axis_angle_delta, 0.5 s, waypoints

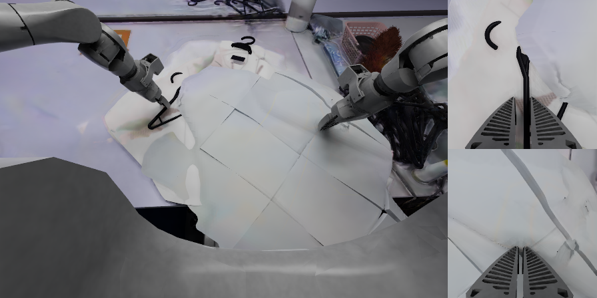R 279 -319 145, 26 5 -96, 21 -98 0, 7. L 436 282 95, 34 -11 -93, -53 -84 -10, 28. Base. Head 0 59. Camera -111 26 653, 51 1 -86, 0 -100 -1

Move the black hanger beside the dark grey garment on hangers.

right position: 0.0 0.0 0.0; rotation: -0.20 -0.97 -0.15 0.1; gripper: 0.7
left position: -0.3 -0.5 -0.3; rotation: 0.12 0.99 0.10 0.4; gripper: 0.0
base: 0.0 0.0 0.0
